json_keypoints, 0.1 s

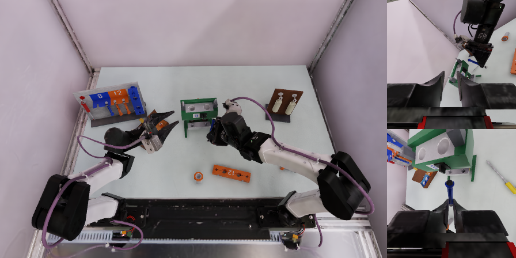R 280 -36 139, 67 45 -59, 17 -87 -46, 11. L 272 97 270, 34 -92 21, -57 -37 -73, 32. Camera -179 16 960, 51 2 -86, 1 -100 -1
{"right": {"points": [199.4, -89.6, 209.9, 277.7, -22.7, 146.4, 283.0, -49.6, 132.1]}, "left": {"points": [231.3, 207.2, 245.3, 257.0, 87.3, 250.9, 286.8, 106.8, 289.2]}}

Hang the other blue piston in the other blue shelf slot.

{"right": {"points": [206.8, -97.8, 248.4, 261.6, -14.1, 181.4, 265.2, -29.1, 168.6]}, "left": {"points": [226.8, 198.6, 244.6, 249.4, 77.9, 246.8, 270.1, 93.9, 292.0]}}
